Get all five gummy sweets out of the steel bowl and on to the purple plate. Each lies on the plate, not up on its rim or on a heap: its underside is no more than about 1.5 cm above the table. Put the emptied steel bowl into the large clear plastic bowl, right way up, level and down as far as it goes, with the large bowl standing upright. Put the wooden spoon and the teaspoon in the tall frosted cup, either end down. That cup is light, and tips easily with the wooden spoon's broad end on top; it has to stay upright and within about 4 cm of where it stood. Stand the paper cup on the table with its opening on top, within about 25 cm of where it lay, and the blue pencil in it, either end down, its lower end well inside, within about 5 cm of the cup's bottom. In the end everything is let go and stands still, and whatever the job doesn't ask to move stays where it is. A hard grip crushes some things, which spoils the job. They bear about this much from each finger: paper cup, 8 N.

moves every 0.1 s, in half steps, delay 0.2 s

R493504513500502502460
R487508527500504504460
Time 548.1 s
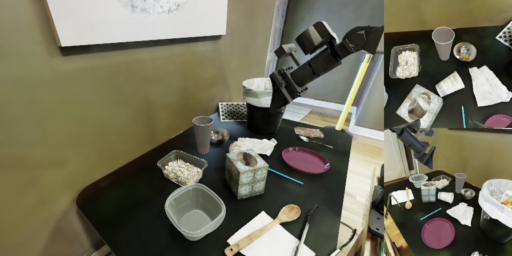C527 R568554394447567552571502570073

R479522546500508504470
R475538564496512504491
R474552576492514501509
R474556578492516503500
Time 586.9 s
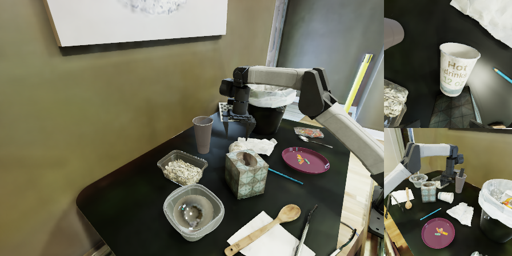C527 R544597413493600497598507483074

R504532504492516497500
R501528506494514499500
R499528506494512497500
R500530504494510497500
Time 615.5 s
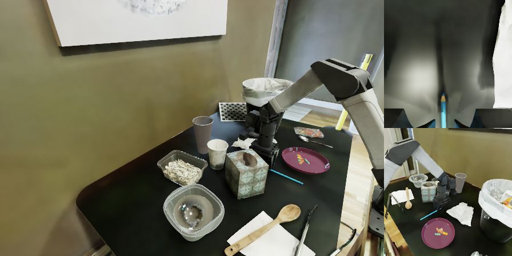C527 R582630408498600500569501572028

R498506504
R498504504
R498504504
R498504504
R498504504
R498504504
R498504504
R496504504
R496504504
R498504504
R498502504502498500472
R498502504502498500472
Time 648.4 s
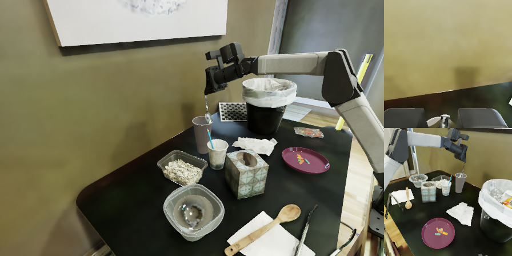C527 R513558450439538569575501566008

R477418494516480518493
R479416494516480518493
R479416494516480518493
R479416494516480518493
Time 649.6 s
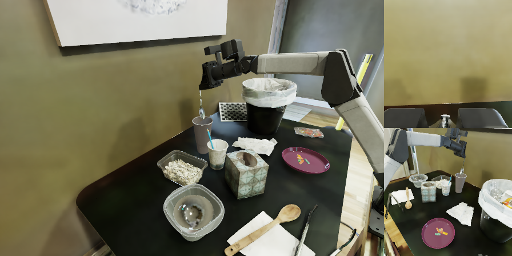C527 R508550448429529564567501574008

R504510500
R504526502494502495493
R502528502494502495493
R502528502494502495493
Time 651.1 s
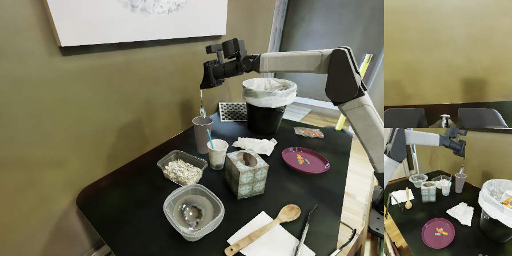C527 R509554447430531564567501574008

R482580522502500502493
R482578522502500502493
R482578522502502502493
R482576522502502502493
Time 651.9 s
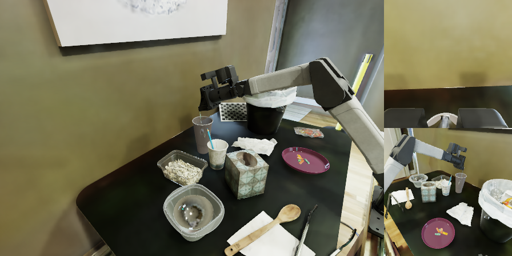C527 R507580449432539562568501574008

R486528515503500506493
R488522515505500507493
R491528513
R491530513502502504493
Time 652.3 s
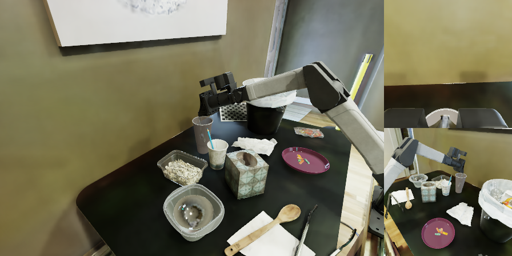C527 R507584450432539562568501574008

R491528513
R491528513
R491518513
R491512513504500504493
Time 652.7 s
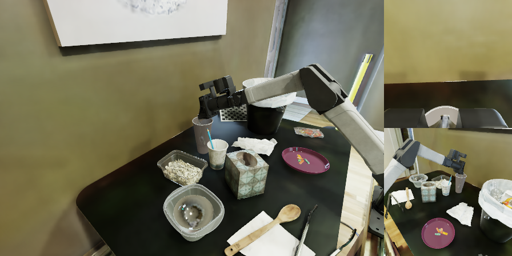C527 R507589450432540562568501574008

R491514511
R491514511
R493514513
R493512511
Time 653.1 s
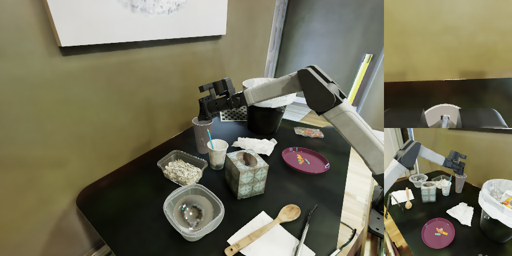C527 R506590450432541562568501574008

R493508511
R493508511
R493508511
R495508510
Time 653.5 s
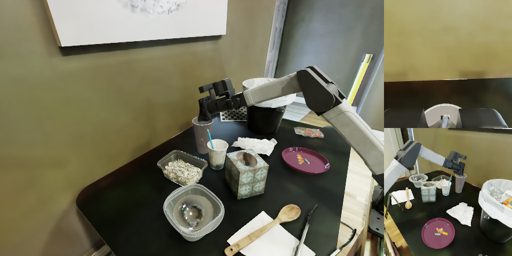C527 R506590451432540562568501574008

R497504506
R497496506
R498490504
R498492502
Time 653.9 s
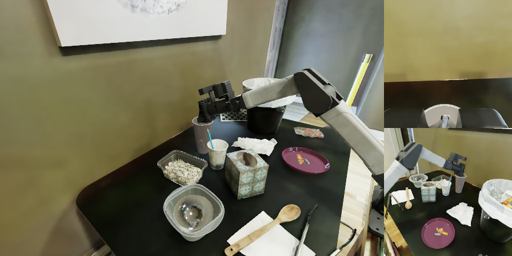C527 R506592452432539562568501574008

R498494500
R498496500
R498496500
R498496500
R498496500
R498496500
R498496500
R498496500
R498496500
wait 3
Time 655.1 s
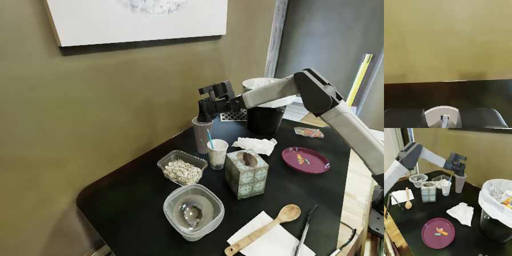C527 R505592452432538562568501574008

hold
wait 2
R502502498498500498516
R502502498498500498516
R500502498498500498515
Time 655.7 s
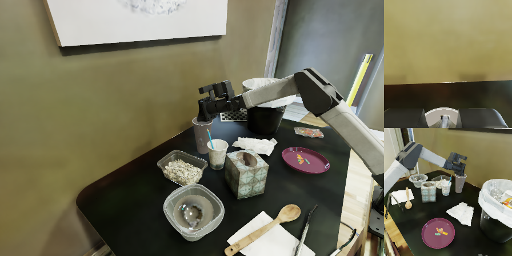C527 R505591452432538563568501574008

R502506496
R504510496
R505512494
R504512496
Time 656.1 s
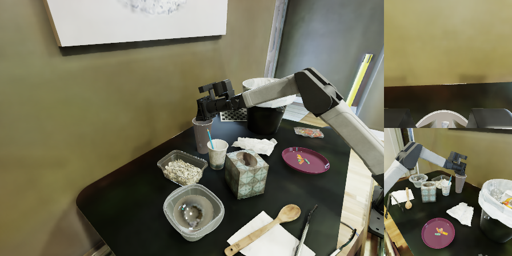C527 R505590452431537563568501574023

R502510496
R502508496
R502506498
R507494493
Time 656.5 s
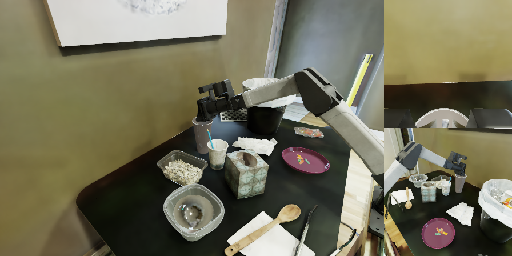C527 R505591452432538562568501574023

R513484487
R520470480
R529454473
R534420465
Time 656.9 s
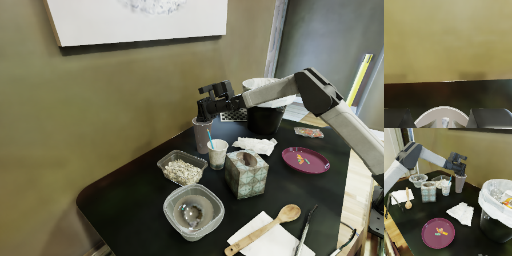C527 R506593451433540562568501573023

R538402462502500502500
R537388451504498502500
R534382445506496501500
R527402428504492496500
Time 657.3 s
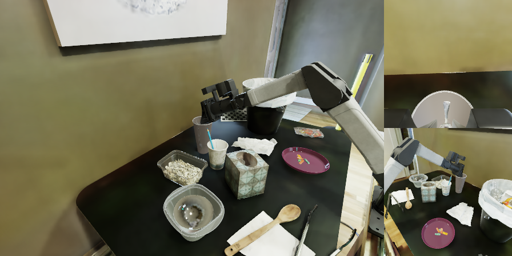C527 R512589446434544561568501573023

R519426415505488490500
R508456400502484484500
R505476390502480480500
R509484392502478478500
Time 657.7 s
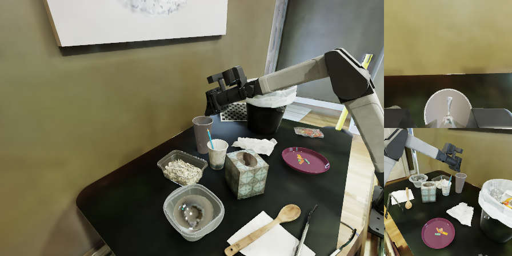C527 R515578437432545558565500576023

R516484399502478476500
R519480407504478478500
R519480409506476479500
R520486405506474479500
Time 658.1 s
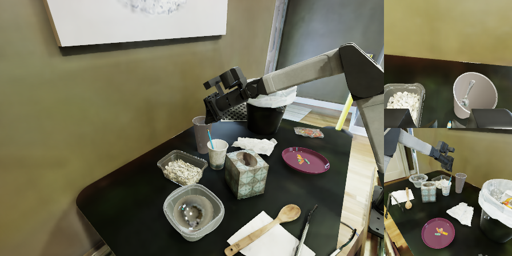C527 R514581421432555548555495583023

R520490404504472478500
R520496404504470480500
R522498406504470480500
R523500408504468480500
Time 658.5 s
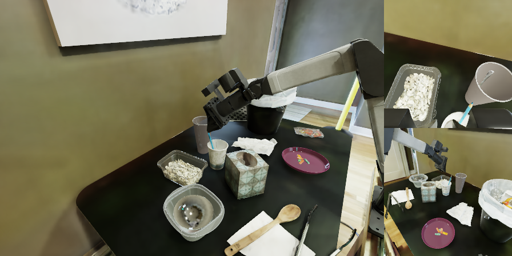C527 R515583407433563540544490589023

R521500408502466480500
R522500406502466482500
R524500404500464482500
R524502402500464482500
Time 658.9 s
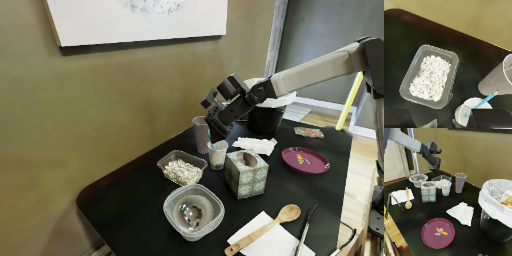C527 R517588394437572530530487594023

R524502404500462484500
R528504404500462484500
R530506405498462484500
R532506407498464484500
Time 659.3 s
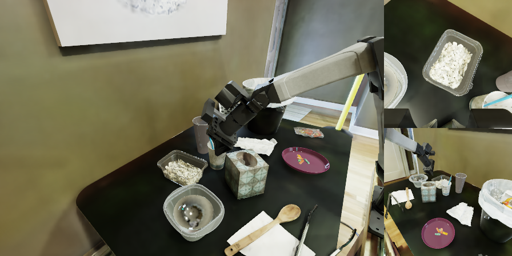C527 R520593381442579520514486598023

R531506409497464486500
R533508409497464486500
R535508411497464486500
R537510413497464486500
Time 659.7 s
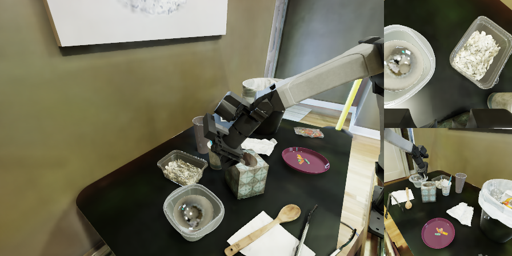C527 R524598368450586510498487599023

R537510415497464488500
R540512418495464487500
R540512420495466487500
R542514422493466489500
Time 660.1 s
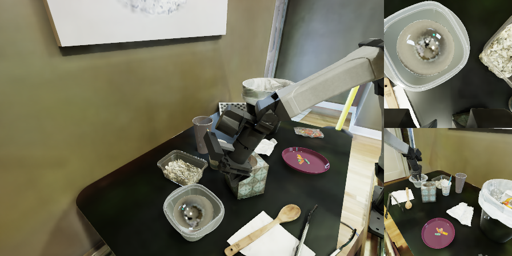C527 R529604356459591501481490598023

R542518422493466489500
R543522428493468489500
R536518437493470491500
R527514448494476495500
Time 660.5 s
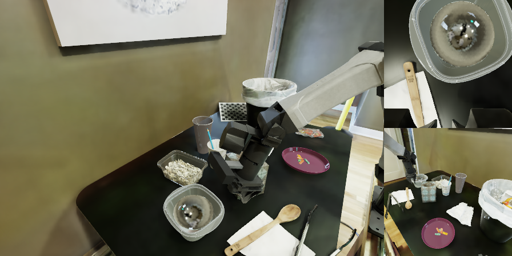C527 R535610345469595494467495594023

R522514460494480497500
R522518466494484497500
R517518472494484499500
R513516475496486502500
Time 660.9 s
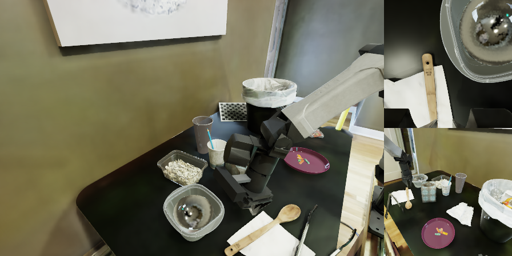C527 R540613339474596490460499592023

R508516477496486502500
R500510480496488504500
R498510482495490506500
R500514482496490504500
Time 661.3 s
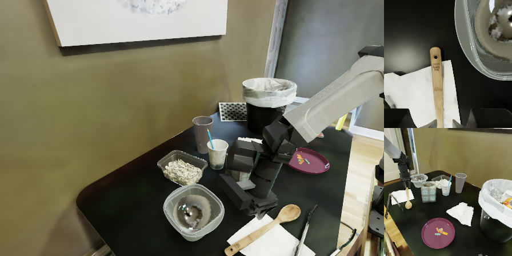C527 R542615338477597489457500590023

R504518480496490502500
R500518480496490504500
R498514484495490506500
R493510485497492506500
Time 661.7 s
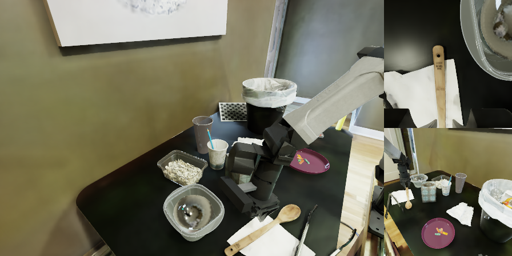C527 R544616337479597488457501590023

R489506487497492508500
R487506487497492508500
R487504489497492510500
R489504489497492508500
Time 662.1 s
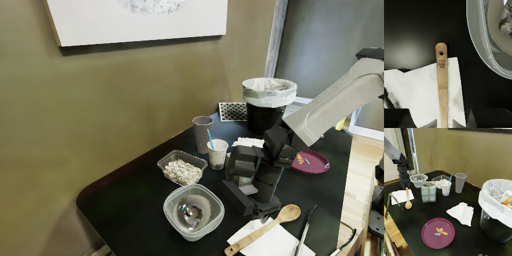C527 R544617336480597488456502590023

R493502493497496506500
R492498495
R494496499
hold
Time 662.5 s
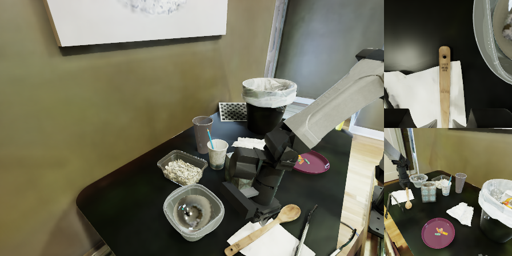C527 R543618335478597486453502588023

hold
hold
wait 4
R492510499500500504521
R480524498499500506521
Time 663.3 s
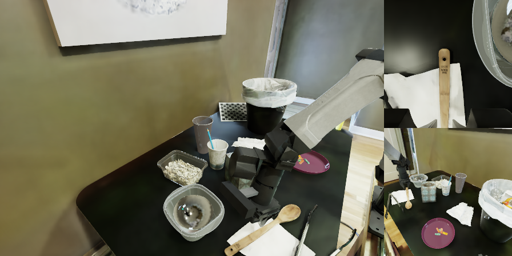C527 R543618335477596486453502588023

R480540496499500506512
R481550494
R491554493500500498500
R495540493
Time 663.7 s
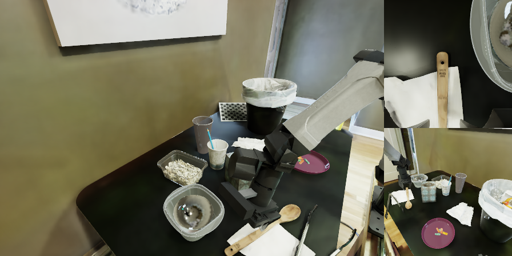C527 R541621335474596486453500588045

R492532495
R490528497
R490530497
R494532495
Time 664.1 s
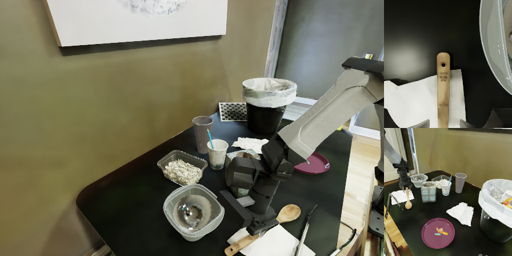C527 R540625334475596486452501588045

R500530496
R502530496500502496500
R506532497
R504528498
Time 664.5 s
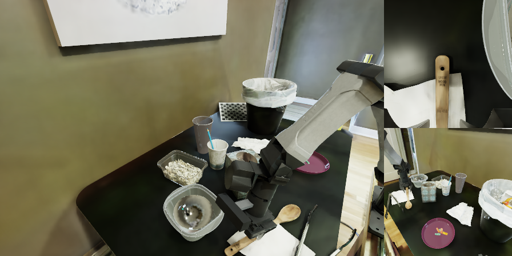C527 R540627334475596486452501588045

R504522498
R502516498
R500514498
R502514498
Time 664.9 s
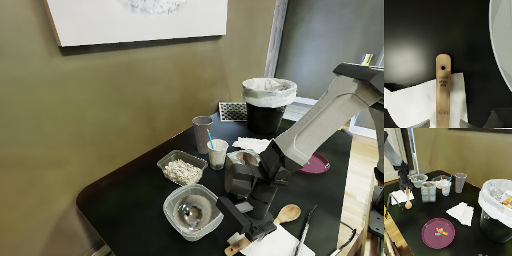C527 R540629334476596486452501588045

R502514498
R502512498
R502508500
hold
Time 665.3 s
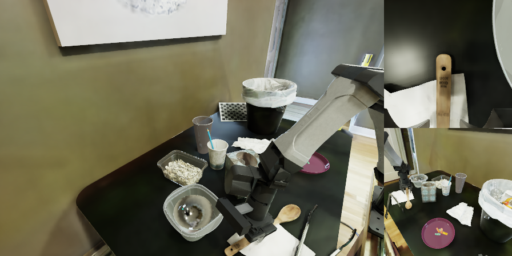C527 R541631334477596486452502588045

hold
R498500502500500500460
R500500502500500498460
R500500502500500498469
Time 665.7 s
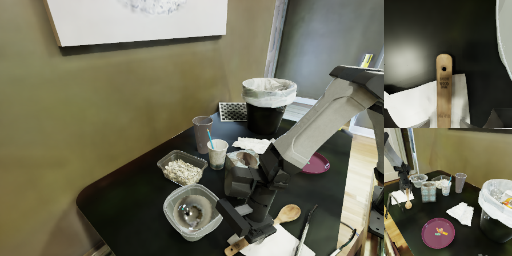C527 R540631333477596486453502588031

R500500502500500500483
R500500502500500500484
R500500502500500500484
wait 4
R508484501500500496490
R516470500501498492490
R511444495496496496490
R501416492494494499490
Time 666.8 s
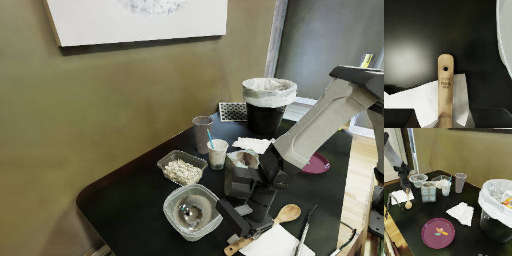C527 R541631333478596486453502588017

R479392488485492511490
R462378480478488522490
R452378479473486529490
R453386483469486531490
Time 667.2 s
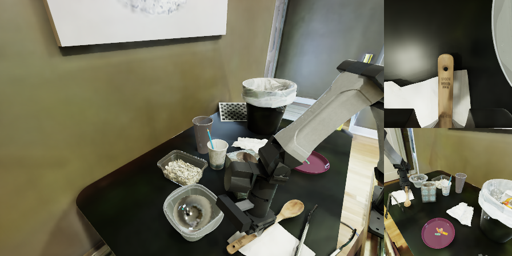C527 R539622332477595481451505587017

R453392489469488533490
R449392491468490535490
R444390496472496537490
R436386502474498542490
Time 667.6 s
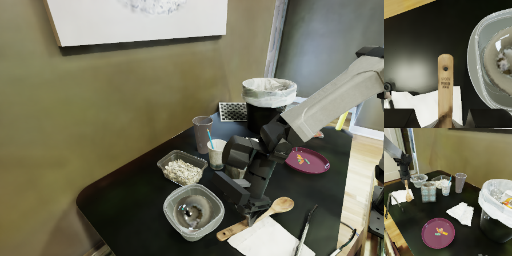C527 R532611331465588468448510585017

R427384511475504544490
R420382518477510546490
R415382526479516546490
R415382530481520544490
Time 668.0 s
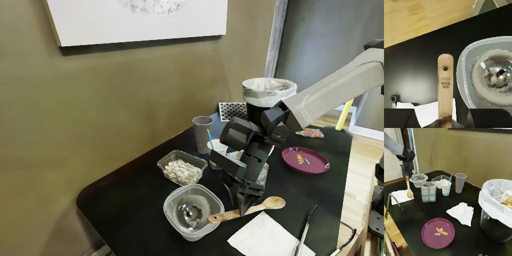C527 R525601333453579460449513585017

R416382536481524544490
R415380542482528542490
R419382548482530540490
R421382550482530540490
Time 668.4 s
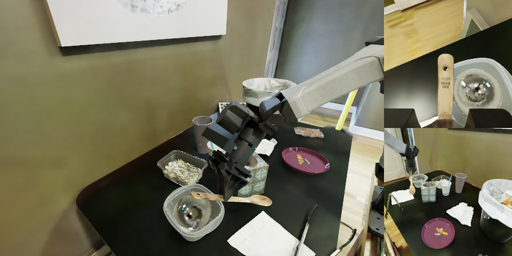C527 R515593339438568461458514590017

R424386555482530538490
R430392555482530536490
R436398560482530534490
R439404562482528534490
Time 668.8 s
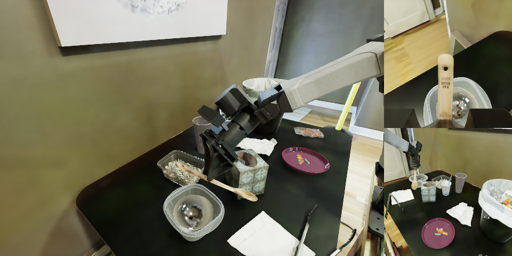C527 R505582347423556468471515595017

R445410567483528532490
R447416571485528531490
R452418574487526529490
R458418574489524529490
